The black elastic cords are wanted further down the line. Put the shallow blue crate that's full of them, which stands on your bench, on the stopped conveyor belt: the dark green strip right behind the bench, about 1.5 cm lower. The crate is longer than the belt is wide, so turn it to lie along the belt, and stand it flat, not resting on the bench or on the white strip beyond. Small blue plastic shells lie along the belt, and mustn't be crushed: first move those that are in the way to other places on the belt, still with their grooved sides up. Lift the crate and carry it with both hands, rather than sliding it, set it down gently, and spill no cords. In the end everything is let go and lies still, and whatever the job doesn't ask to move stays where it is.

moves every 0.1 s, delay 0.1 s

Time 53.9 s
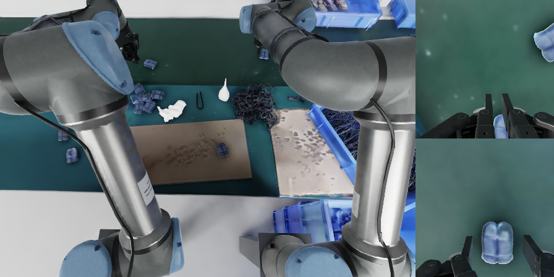C569 R560694426491600501599509486056 L423692412508600497531500595013

R500491500 L500491500
R500481500 L501481500
R500465500 L510470500500501500540
R500456500 L519467500501502500540
R500460500 L532481500500504500540
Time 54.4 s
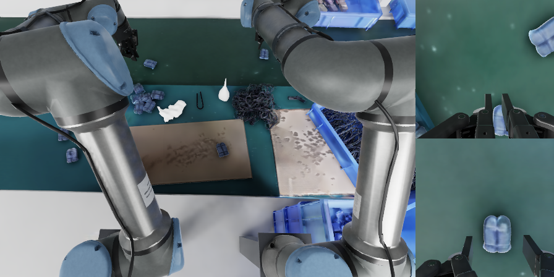C569 R560684426491600501599509486056 L426684412508600497532501595025

R500470501 L538496500500506500540
R500486501 L530511500500505500540
R500493501 L516517500500502500537
L504514499500500500525
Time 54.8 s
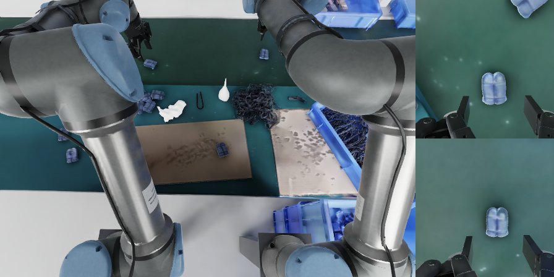C569 R560677426491600501599509486056 L436685412508600497537500593074

L503507499500500500513
hold
hold
hold
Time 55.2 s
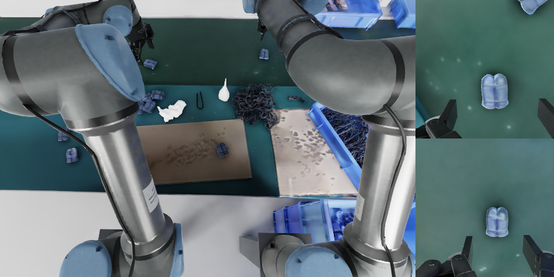C569 R560677426491600501599509486056 L437687412508600497537500593087

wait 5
L499510500500496500484
L498520500500493500484
L498524499500494500474
L498522499499497499488
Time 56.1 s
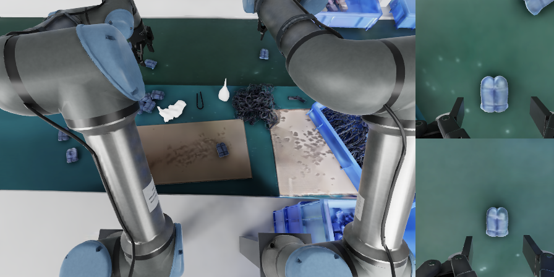C569 R560677426491600501599509486056 L436692412508600497532500595071

L499513499499500499460
L499508500500500500460
L499502500500500500460
L499502500500499500467
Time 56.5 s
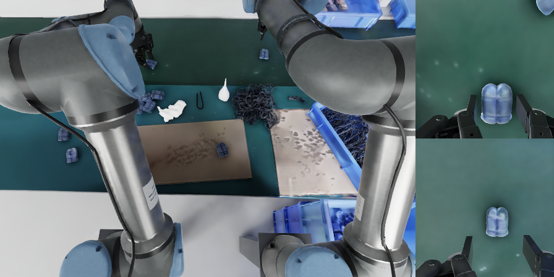C569 R560677426491600501599509486056 L436695412508600497532500595034

L500500500500499500479
L499501500500500500479
L500491500500500500479
L500481500
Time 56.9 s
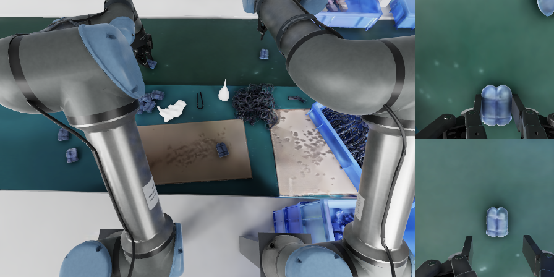C569 R560677426491600501599509486056 L436695412508600497532500595034

L500474501
L500475501
L500484501
L500492501
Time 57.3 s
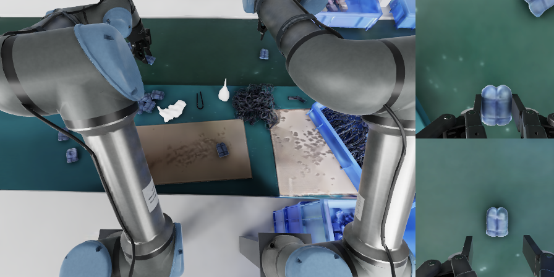C569 R560677426491600501599509486056 L436687412508600497532500595034

hold
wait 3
L491499500
L483498500
L470502501
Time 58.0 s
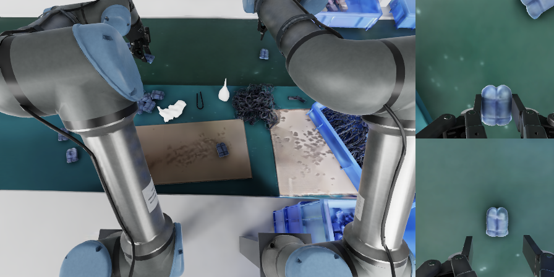C569 R560677426491600501599509486056 L434686412509600497531500595034

L465507501
L471517501
L482524500
L493523500
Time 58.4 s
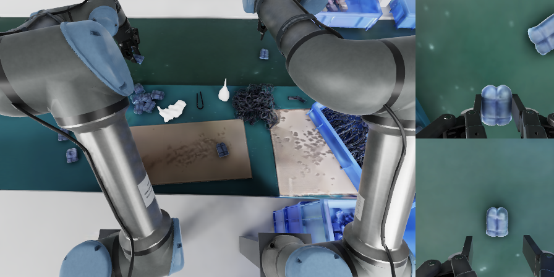C569 R560677426491600501599509486056 L424690413508600498531500595034

L497519499
L500511499499500500522
L500507498499500500522
L500504498499500500522
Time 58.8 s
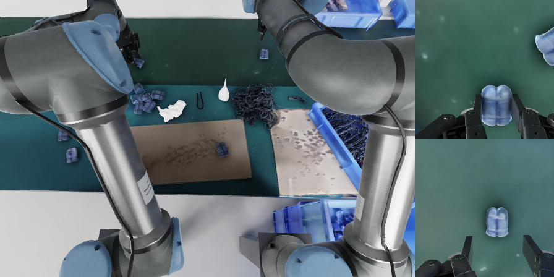C569 R560677426491600501599509486056 L423694413509600497531500595040

L500503499500500500515
L500503499
L500503499
hold
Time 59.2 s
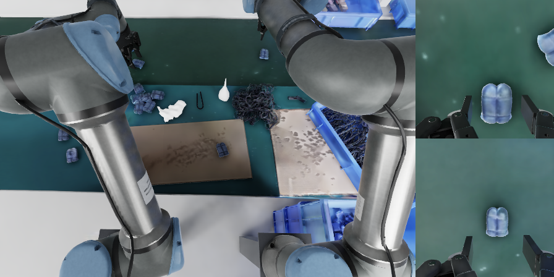C569 R560677426491600501599509486056 L423695412508600497531500595056

hold
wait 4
R500492500 L501490500
R500484499 L503479500
R504471493 L508458499501503500500
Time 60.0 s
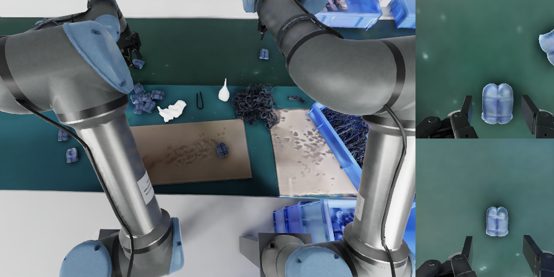C569 R560674426491600501599509486056 L423693412509600497531501595056

R508465488 L513443499502505500500
R519465472500503500500 L525432497503511500500
R527470460499506500500 L535430496504514501500
R534480448499508499500 L550437494505519501500
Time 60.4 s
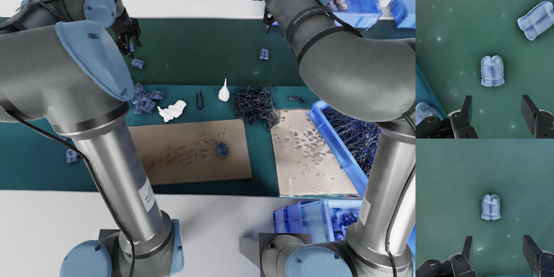C569 R566663417491600501598509483056 L431672411508600498542498591056

R536486446500509499500 L558445493505520501500
R537495443500510499500 L569459491505522500500
R538497443500511499500 L574469490506523500500
R538500444499511499500 L578481490506526500500
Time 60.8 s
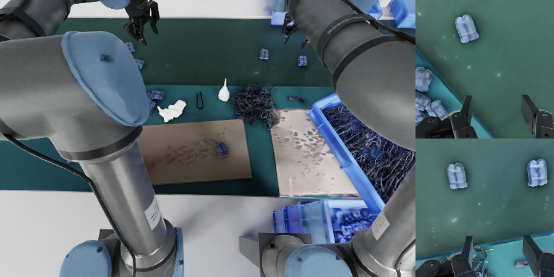C569 R579659398492600502596508472056 L454656408508600503564493577056

R538500443499512499500 L579487490507527500500
R538501443499513499500 L579491490507528500500
R538500443499513499500 L580491489507528500500
R538500444499513499500 L579493488507530500500
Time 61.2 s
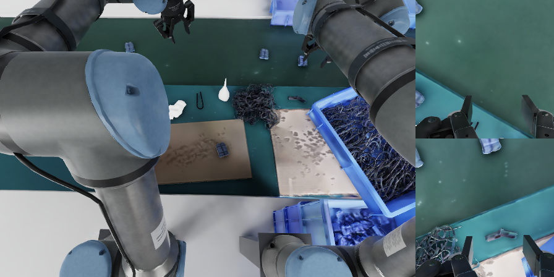C569 R593659377494600502590506457056 L482653404509599508586488550056

R538501443499513499500 L579494486507530500500
R538501443500514499500 L579496485508531500500
R538501443499514499500 L580496483508531500500
R537501443499515499500 L579499482508532500500
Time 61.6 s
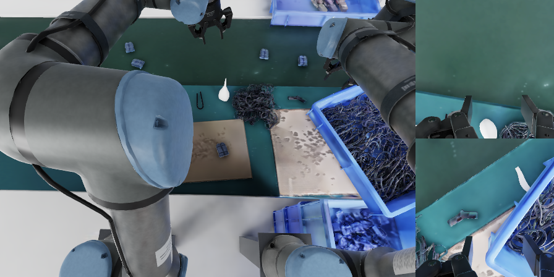C569 R606659357495600502582505443056 L510651399513598513598485512056

R538501443499515499500 L579500481507531500500
R538501442499514499500 L578501481507531500500
R538500443499514499500 L579501480507531500500
R537501443499513499500 L578503479508530500500
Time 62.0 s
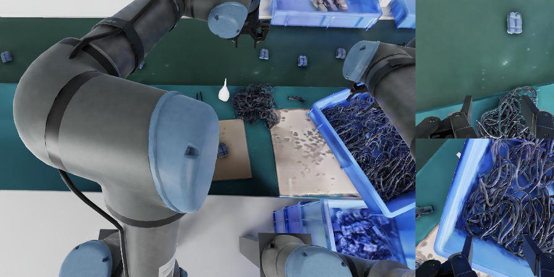C569 R618658339497600502572503431056 L535652393518597515596486477056

R537501442499514499500 L578503478508530500500
R538501443499513499500 L577504477507528500500
R538501443499513499500 L577504476507528500500
R537501443499512499500 L577505475506526500500
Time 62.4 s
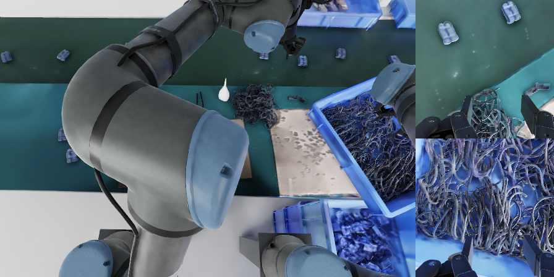C569 R634658316499600501558502418056 L566654384524596516579490440056

R537501442499511499500 L577506474506526500500
R537501442499510499500 L577506474506524500500
R537502442499510500500 L576506474506522500500
R536502443500509500500 L576506474505520500500
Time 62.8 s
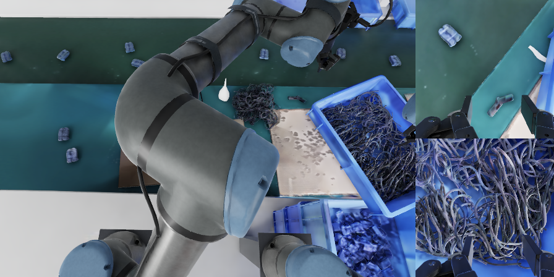C569 R647658295500600500546500411056 L594656375529595515557496418056

R536503444500508500500 L576507474504518501500
R531506451500505500500 L568510476503514501500
R527508459499503500500 L561512479502510500500
R517512475 L539514486501504500500
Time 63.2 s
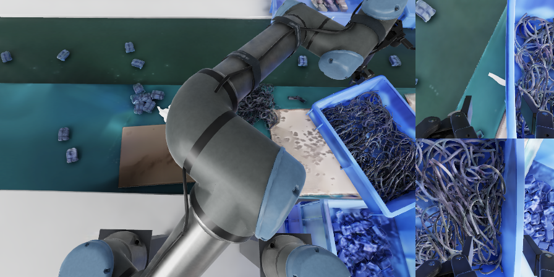C569 R659660277500600500539500408056 L619660367531594513541500409056

R510514485 L525515491
R503511495 L508510496
R501506497 L505503499
L501498500
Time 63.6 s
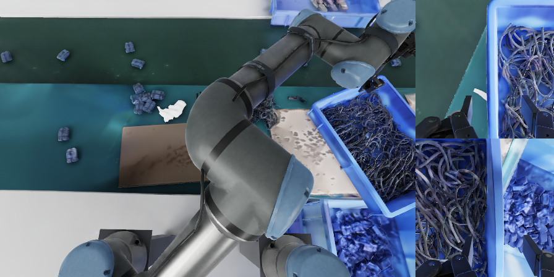C569 R662663274500600500539500408056 L625664365531594513539500408056

L501498500
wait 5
R500510500 L500510500
R500520500 L499520501
R500531500 L499532501
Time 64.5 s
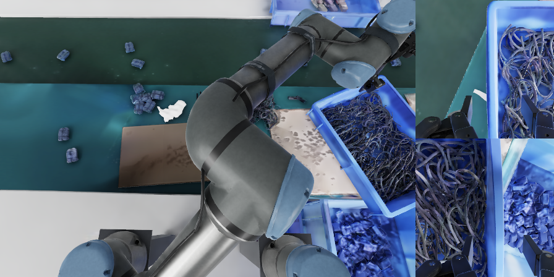C569 R662666274500600500539500408056 L625666365531594513540500408056

R500533500 L499535501
R500529500 L498531501
R500522500 L498524502
R501512500500499500483 L498514501500500500483
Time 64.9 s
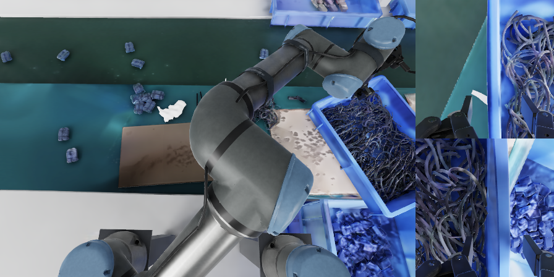C569 R662676274500600500539500408056 L625676365531594513540500408056

R500507500500499500483 L499508501500500500483
R500501500500500500460 L499503500500500500460
R500500500500500500460 L500500501500500500460
R500499500500500500462 L500500501500500500461
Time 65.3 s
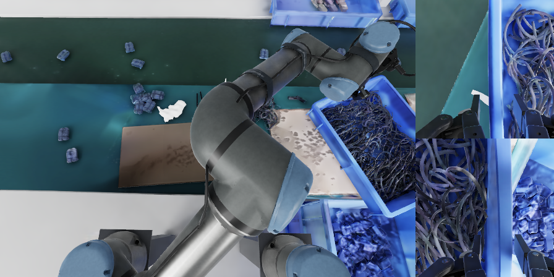C569 R662678274500600500539500408021 L625678365531594513540500408024

R501499501500500500479 L500500500500500500476
R501499500500500500485 L498500502500500500485
R501499500500500500485 L498500502500500500485
R500496500500500500485 L498496502500500500485
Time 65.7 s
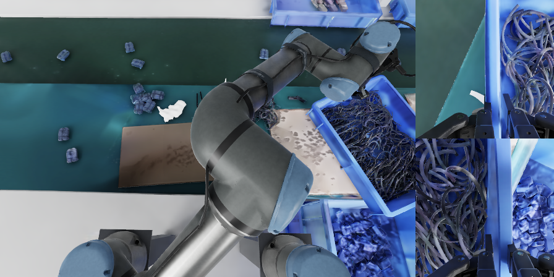C569 R662678274500600500540500408015 L625678365531594513539500408015

R500492499 L498492502
R500484499 L498484502
R501479500 L499476503
R501472500 L500469503
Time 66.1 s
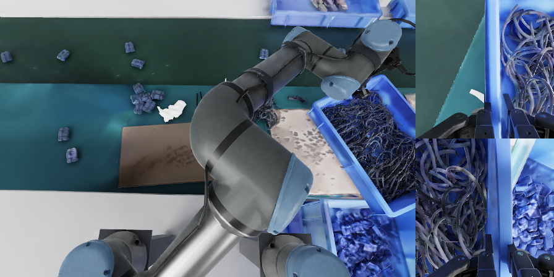C569 R661674274499600499540500408015 L625675364531594512539499408015

R501468500 L499466503
R501472500 L499469503
R501478500 L499475503
R501489500 L499486503
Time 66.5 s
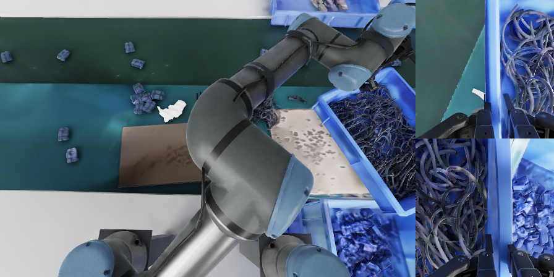C569 R662665274499600499540500408015 L625666364531594512539499408015

R501494500 L499491503
L499496502
L499496502
L499496502
L499496502
L499496502
L499496502
L499496502
L499496502
L499496502
L499496502
L499496502
R498494504 L494491506
R495489509500499499490 L490486510501498500490
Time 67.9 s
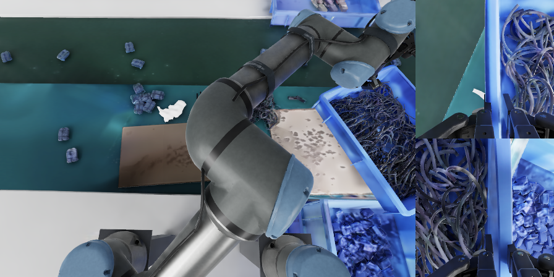C569 R662663274499600500540500408015 L625664365531594513539499408015

R490481517500498499490 L481478517501497500490
R488477522500496499490 L476474520501496500490
R484472532500495500490 L466469527500495500490
R481470538500494500490 L460467532500494500490
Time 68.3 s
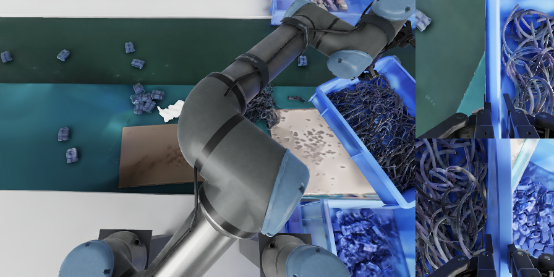C569 R657656282500600499543499410015 L617656371530594514543500410015

R477472546501493500490 L452469537500492500490
R475476549501492500490 L449473539501492499490
R474484554500491500490 L445481541501491500490
R473489556500491500490 L444487542501491500490
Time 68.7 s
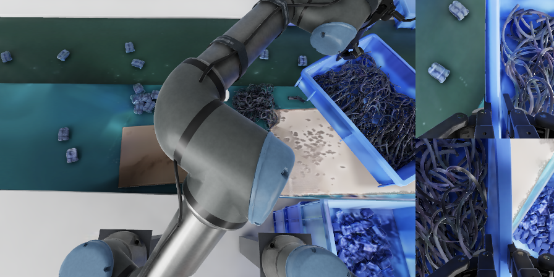C569 R648647299500600500552500415015 L600647384529594517551499414015

R474496557500491500490 L443493541501490500490
R474499558500490500490 L443495540500489500490
R474500560500489500490 L442496540501489500490
R474500560500489500490 L442496539500489500490
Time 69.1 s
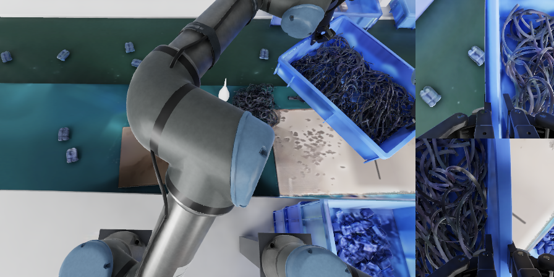C569 R640646317500600500561500421015 L582646396527594520561500420015

R474500561500489500490 L442496537501489499490
R475500561500489500490 L443496536500488500490
R473501562500488500490 L442497535501487500490
R473500561500488500490 L442497533501487500490
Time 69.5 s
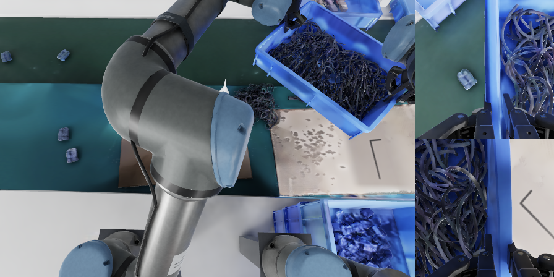C569 R629646342500600500573500431015 L559646411523594524573500431015

R470501562500487500490 L440497531501487500490
R469501561500487500490 L440496530501488500490
R466501560500487500490 L439497527500487500490
R464500559500488500490 L438496525501487500490
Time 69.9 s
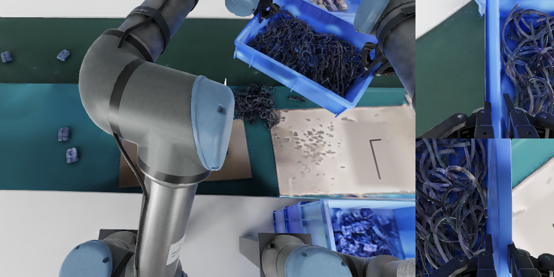C569 R618646364500600500583500444015 L538646421519594528582500443015

R462500558500488500490 L437497522500487500490
R460500557500488500490 L437496520501488500490
R457500554500487500490 L436497518500488500490
R456500552500488500490 L436497516501488500490
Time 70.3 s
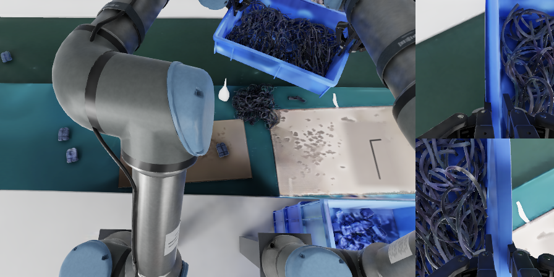C569 R604646385500600500590500457015 L515646428515594530590500457015

R453500549500488500490 L436497513501488500490
R451501548499489500490 L435497510501488500490
R448501543500488500490 L434497507500488500490
R447501541500489500490 L434496505500489500490
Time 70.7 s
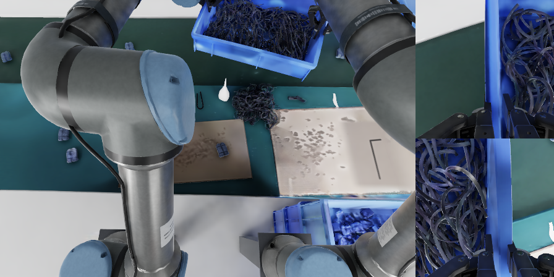C569 R586646402500600500596500471015 L492646432510594532596500471015

R445501537500489500490 L434497503501489500490
R443500536500490500490 L434496502501490500490
R442501533500490500490 L434498501501490500490
R441502533500491500490 L435498502500491500490
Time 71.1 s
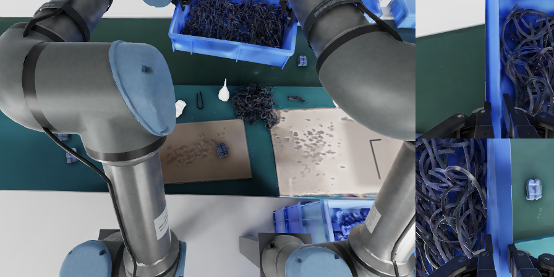C569 R566646415500600500599500484015 L469646433506594533599500483015

R445510531500492500490 L440506502500491500490
R448517529500492500490 L444513503500492500490
R459529523500493500490 L456526501501493500490
R466537520500494500490 L463535500501494500490
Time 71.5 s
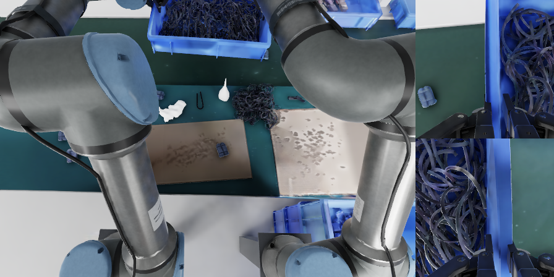C569 R547651426500600500600500494015 L449650434502594534600500494015

R479548513500496500490 L477547498500496500490
R485554511500496500490 L484552498500496500490
R494552505 L493550498
R498545503 L497544499
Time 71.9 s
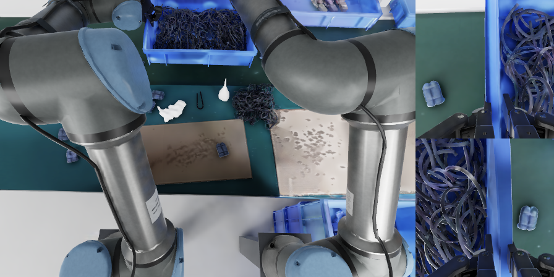C569 R541669430500600500600500498015 L442668433501594534600500499015

R500534499 L499532500
R500527499 L500525500
R500517499 L500515500
R500513500 L500511500
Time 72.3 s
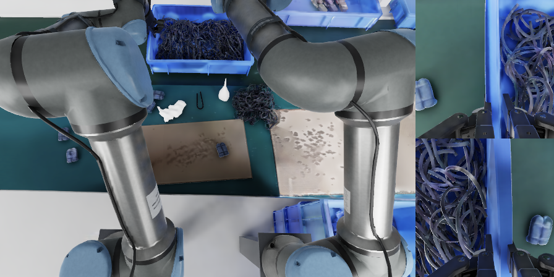C569 R541679430500600500600500499015 L442678433501594534600500499015

R500509500 L499507501
R500508500 L499507500
R500506500 L500504500
R500505500 L500502500
